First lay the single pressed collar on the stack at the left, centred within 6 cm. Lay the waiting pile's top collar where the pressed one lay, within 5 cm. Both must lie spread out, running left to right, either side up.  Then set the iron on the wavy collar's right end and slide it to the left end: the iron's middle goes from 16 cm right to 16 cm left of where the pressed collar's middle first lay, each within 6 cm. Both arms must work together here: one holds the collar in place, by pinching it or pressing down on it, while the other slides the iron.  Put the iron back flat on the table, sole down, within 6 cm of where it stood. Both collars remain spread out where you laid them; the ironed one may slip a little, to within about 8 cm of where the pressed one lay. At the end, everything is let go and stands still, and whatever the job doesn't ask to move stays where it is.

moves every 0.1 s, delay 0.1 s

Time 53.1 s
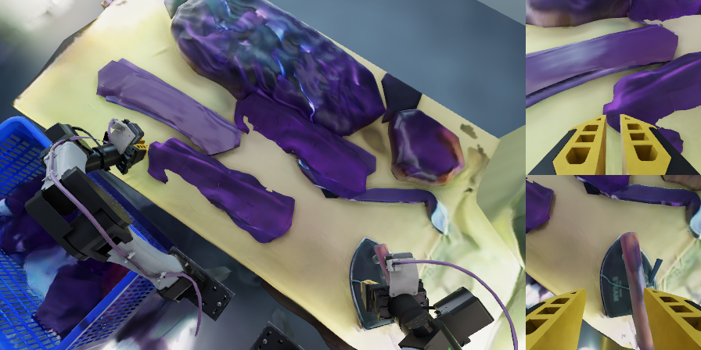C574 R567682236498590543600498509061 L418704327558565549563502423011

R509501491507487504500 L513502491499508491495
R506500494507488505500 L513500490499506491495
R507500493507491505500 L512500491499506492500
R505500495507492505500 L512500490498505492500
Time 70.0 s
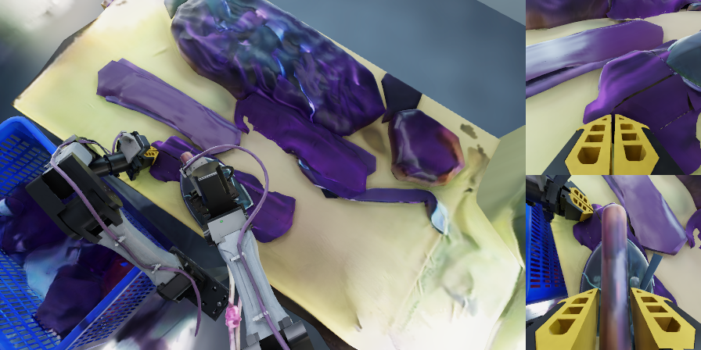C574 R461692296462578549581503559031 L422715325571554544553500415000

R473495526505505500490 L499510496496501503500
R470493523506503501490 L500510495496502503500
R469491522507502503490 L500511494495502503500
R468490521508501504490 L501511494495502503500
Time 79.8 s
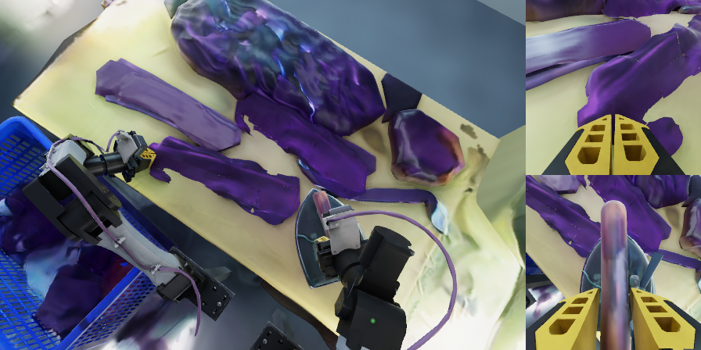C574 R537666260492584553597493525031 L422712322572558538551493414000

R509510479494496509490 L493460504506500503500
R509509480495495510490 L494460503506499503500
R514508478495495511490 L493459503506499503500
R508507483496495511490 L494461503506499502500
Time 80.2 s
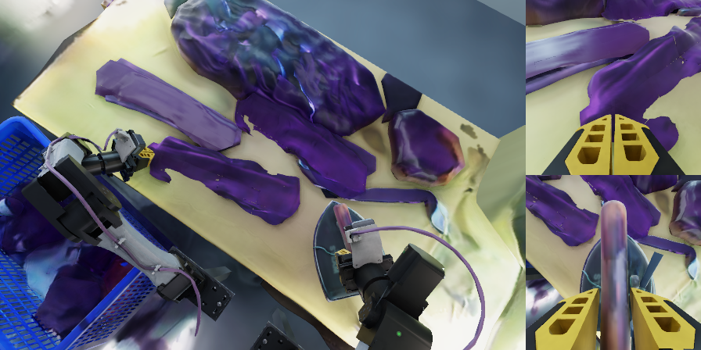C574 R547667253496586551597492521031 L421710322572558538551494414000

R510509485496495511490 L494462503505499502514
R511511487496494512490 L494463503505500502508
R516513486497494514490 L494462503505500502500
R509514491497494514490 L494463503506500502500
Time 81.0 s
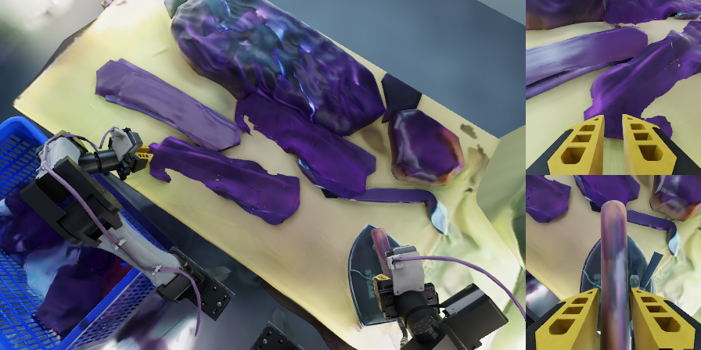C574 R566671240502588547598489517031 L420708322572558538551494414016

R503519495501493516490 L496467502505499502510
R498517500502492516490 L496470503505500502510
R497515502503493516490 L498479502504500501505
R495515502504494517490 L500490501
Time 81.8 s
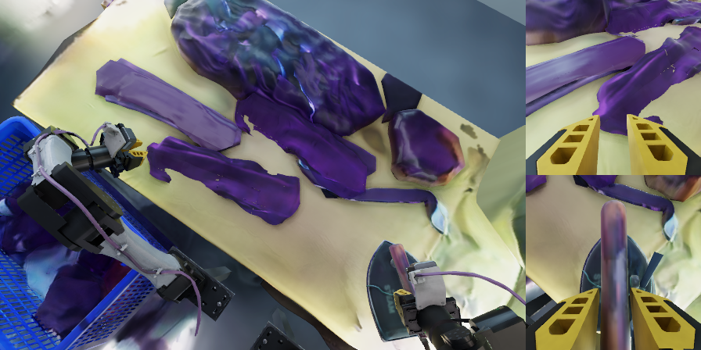C574 R578677233502590543597488519031 L419699322570558540551498414026

R486512507506495518490
R486512506506495519490
R484511507506496519490
R482509509506496519490
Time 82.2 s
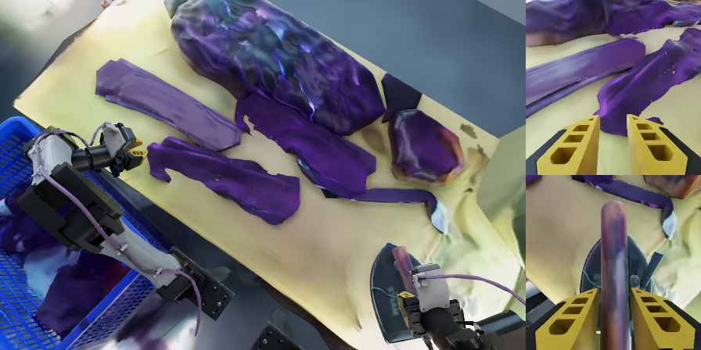C574 R580678231503590543597488520031 L419699323571557541551498414026

R480508511506496519490
R479508511506496519490
R478508511506496519490
R478508511506496519490
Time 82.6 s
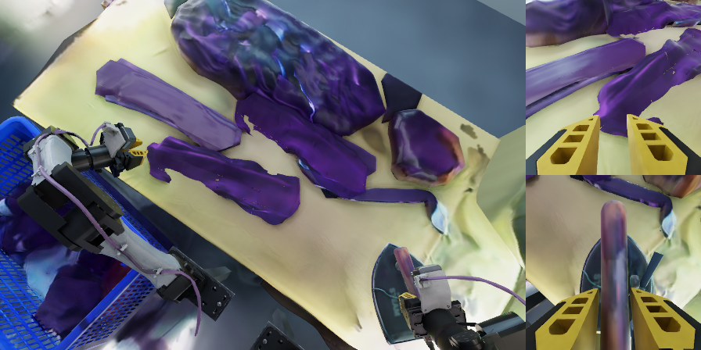C574 R581678231502590543597488520031 L419699323571557541551498414026

R477507510505496519490
R476505508505497517490
R476502505504498515490
R476499503503499513490
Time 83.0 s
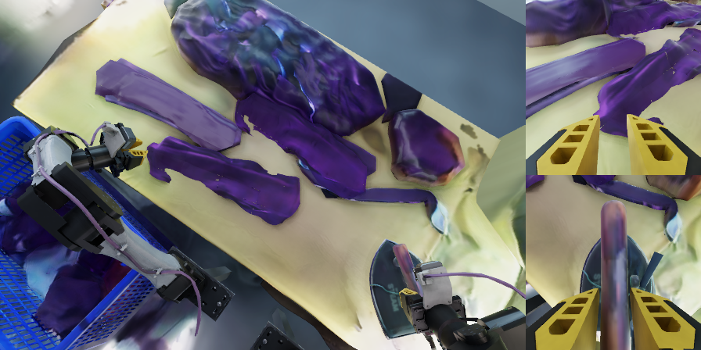C574 R581680233497589545597492522031 L419699323571557541551498414026

R477498501502499512490
R480499500502500511490
R484500499501500509490
R487501499500500507490
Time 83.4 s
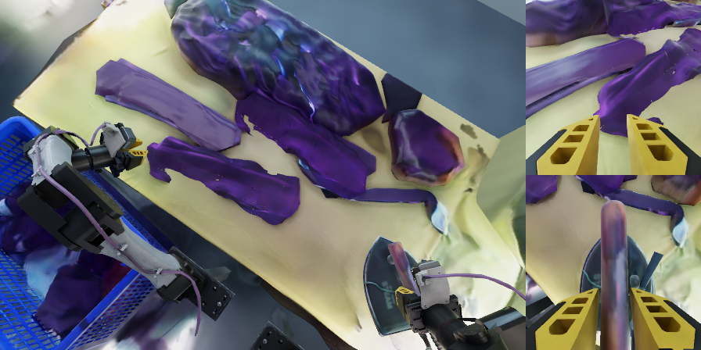C574 R578680234491588548597497523031 L419699323571557541551498414026

R491501498499500505490
R494502498499500504490
R496501499
R498501499
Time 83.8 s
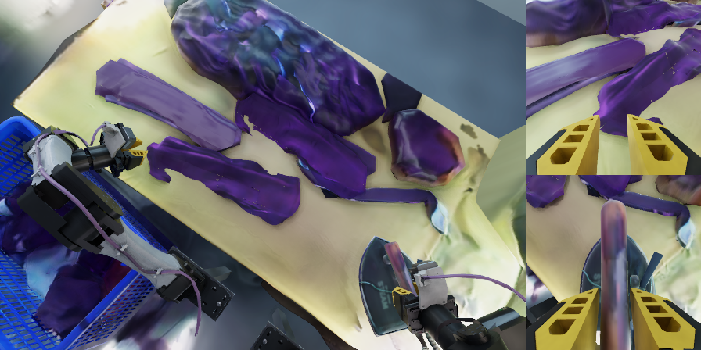C574 R576680234488587548597500523031 L419699323571557541551499414026

R498501499
hold
hold
hold
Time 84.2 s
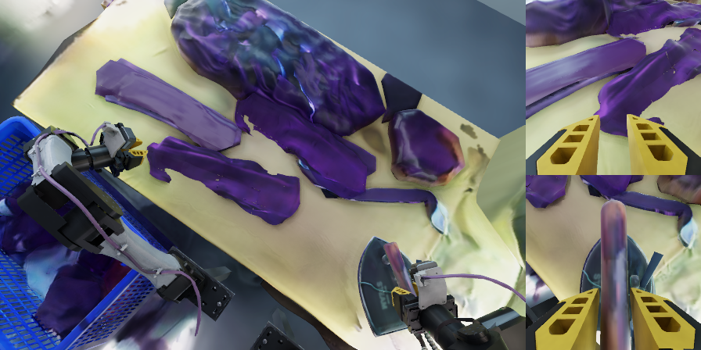C574 R576680234487587548597501523031 L419699323571557541551499414026

R500506500
R500511500
R500522500
R499532500
R498531499
R499533499
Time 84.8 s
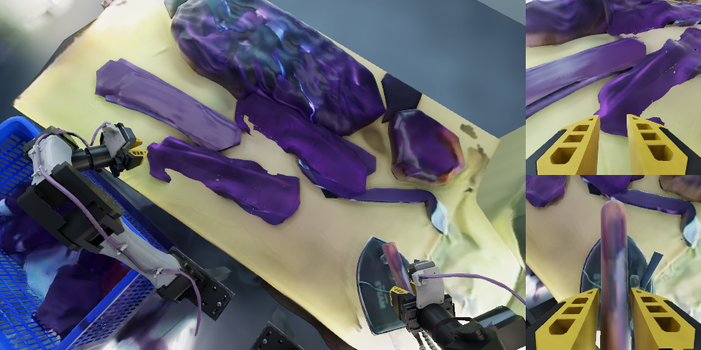C574 R576683234487587548597502523031 L419699323571557541551499414026

R500530499
R501525500
R501525500
R501525500
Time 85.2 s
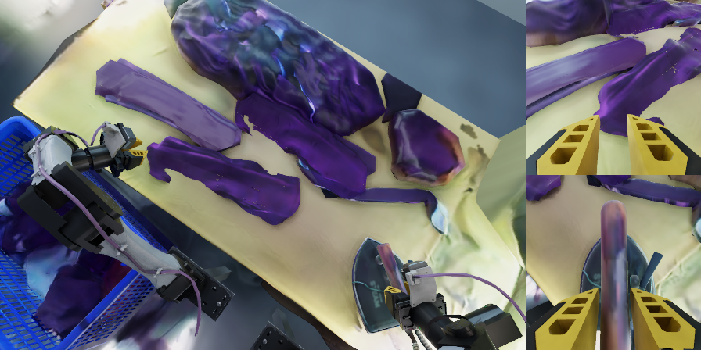C574 R575689234486587547597503523031 L419699323571557541551499414026

R500523499
R499523499
R498522499
R498522498
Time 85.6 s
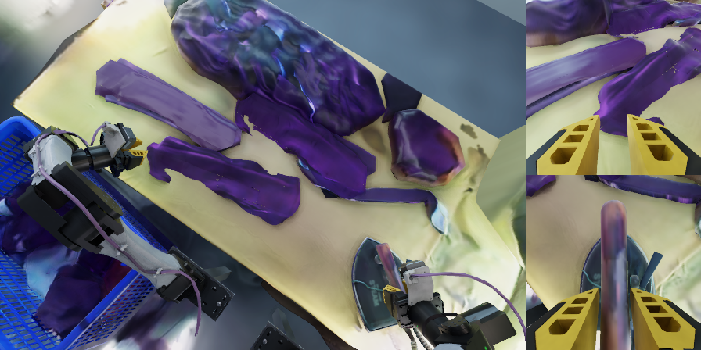C574 R576693234486587547597503523030 L419699323571557541551499414026

R498522498
R498521498
R497521498
R497518498
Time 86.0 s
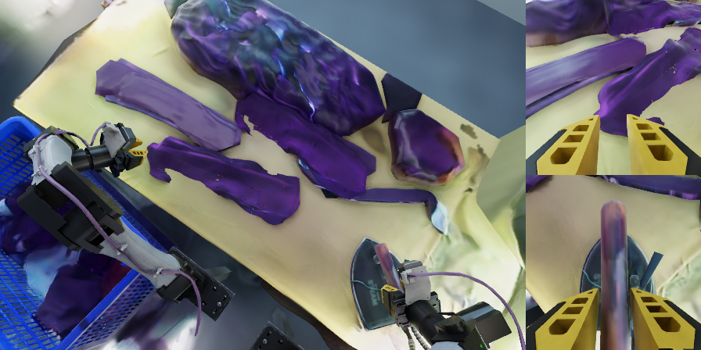C574 R576695234486587548597503523031 L419699323571557541551499414026

R497517498
R498517497
R498517496
R498516496
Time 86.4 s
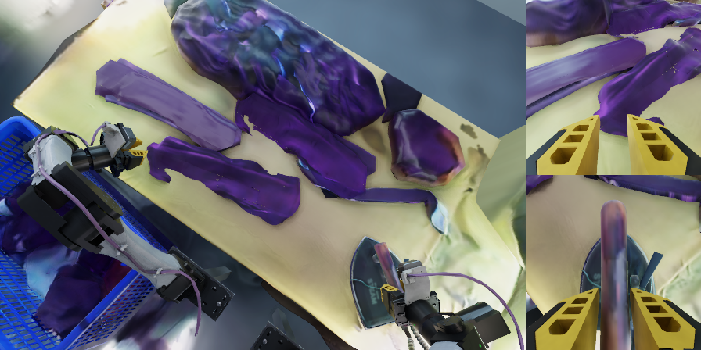C574 R576695235486586549597503523031 L419699323571557541551499414026

R498517496
R498516496
R498515496497500498490
R499515494496500498490
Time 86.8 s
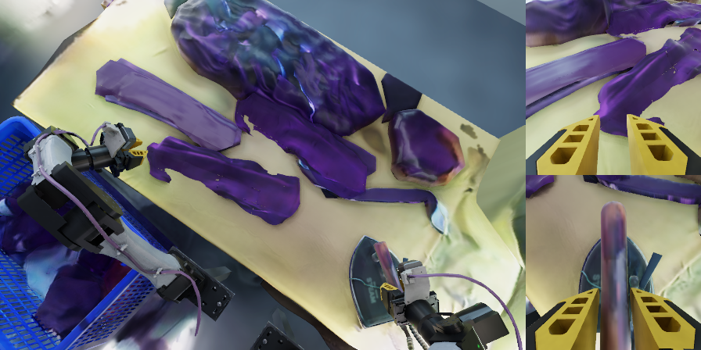C574 R575695235486584552597502523031 L419699323571557541551499414026

R499514493494500499490
R500514492493500499490
R500514492493500499490
R500513492493500499490
R500512493493500499490
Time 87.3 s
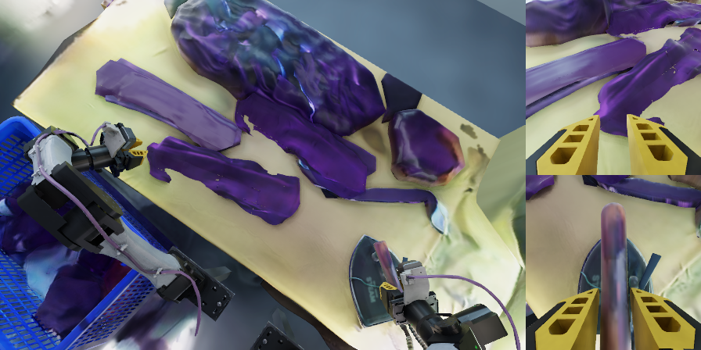C574 R575695236487584553597501523031 L419699323571557541551499414026

R500510494493500499520
R500509495493500499520
R501499490493501499535
R496490482492501503518
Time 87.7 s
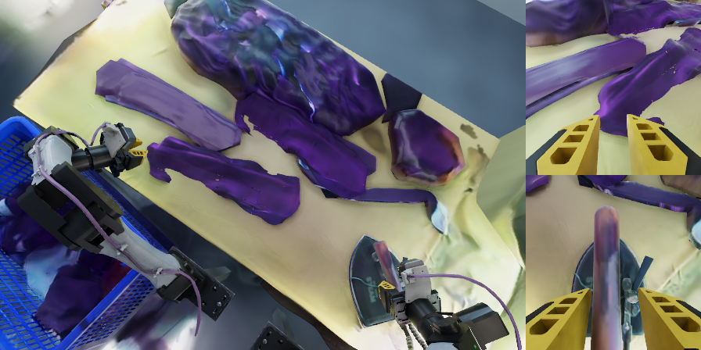C574 R577695237490583554597497523053 L419699323571557541551499414026

R496474471491501504509
R498458463491501505500
R493459460491502507500
R486467463490501509500
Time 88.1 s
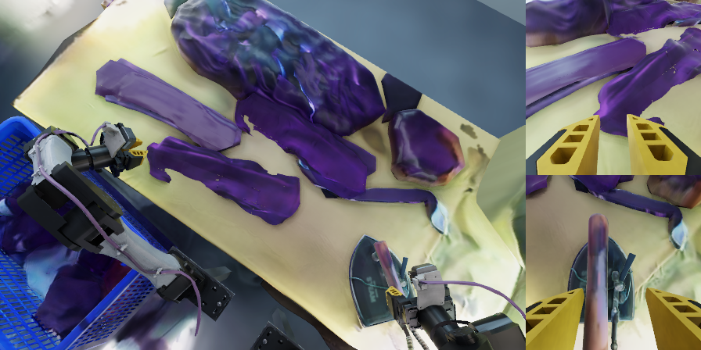C574 R584683233497583556597489522066 L419699323571557541551499414026

R475486471490499512500
R473497478490499514500
R475502482490500513500
R478502484491501512500
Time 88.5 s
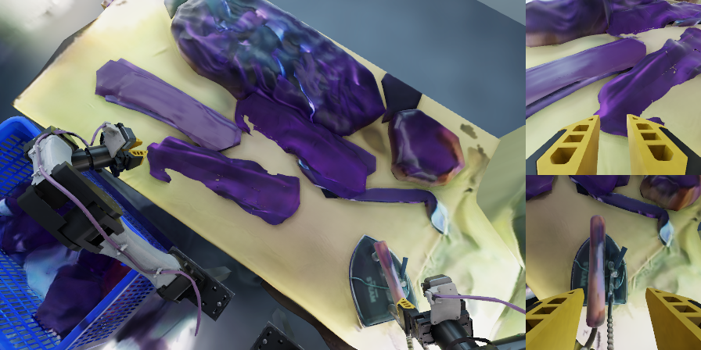C574 R583679230495584555597490524066 L419699323571557541551499414026

R481502484491501510500
R482502485491501510500
R483502485491502510500
R485503486492502509500
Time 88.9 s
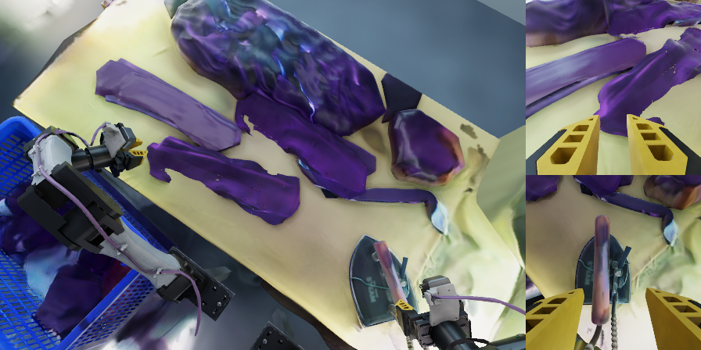C574 R582679229493584554597492524066 L419699323571557541551499414026

R485505489493501508500
R487505492495501507500
R490503496497500506500
R493502498499500504500
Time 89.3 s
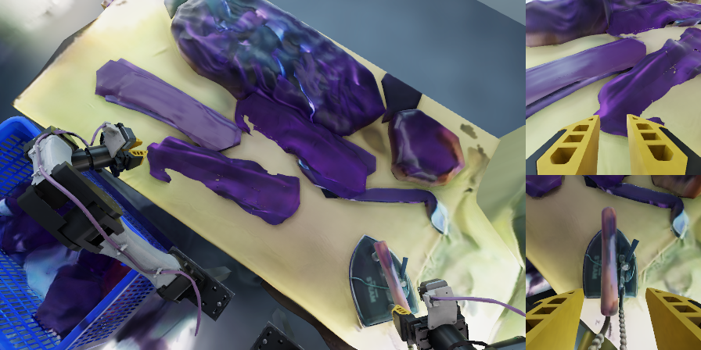C574 R579679226489587548597499523066 L419699323571557541551499414026

R497501500
hold
hold
hold
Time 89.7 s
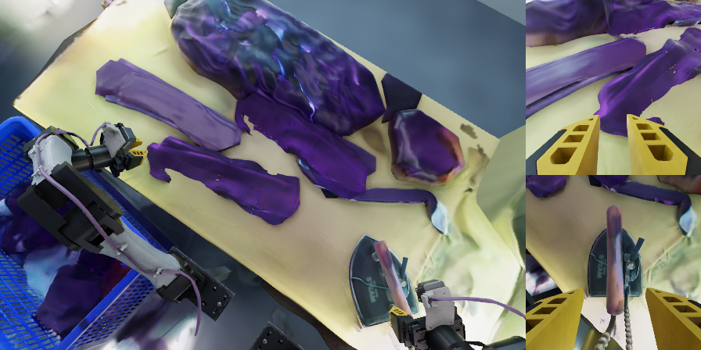C574 R578679225487587548597501523066 L419699323571557541551499414026

hold
hold
hold
hold
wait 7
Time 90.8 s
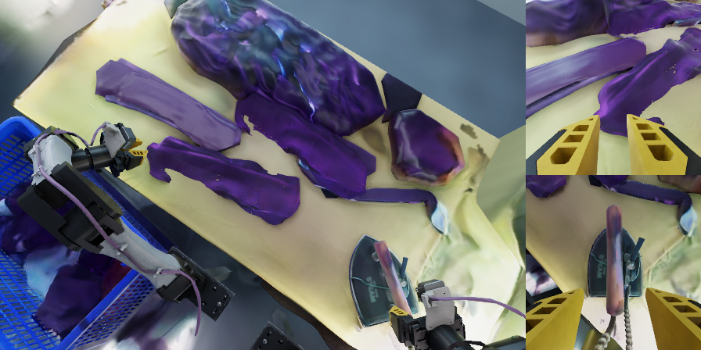C574 R578680225487587548597502523066 L419699323571557541551499414026

hold
hold
hold
hold
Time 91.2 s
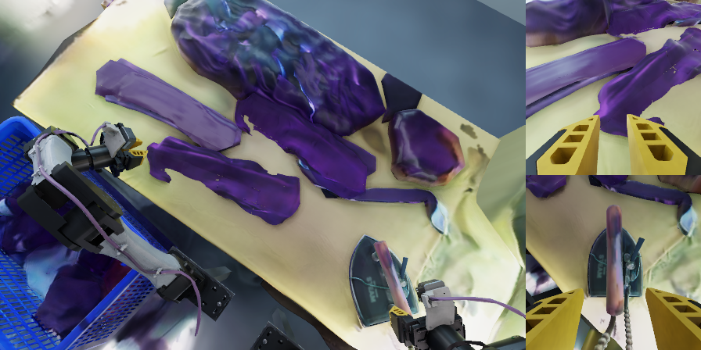C574 R578680225487587548597502523066 L419699323571557541551499414026

hold
hold
hold
hold
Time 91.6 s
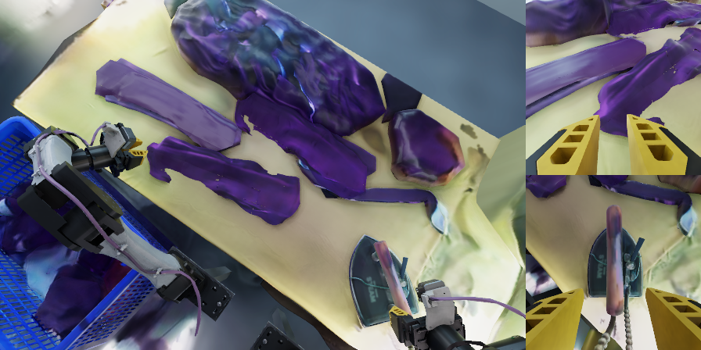C574 R578680225487587548597502523066 L419699323571557541551499414026

done
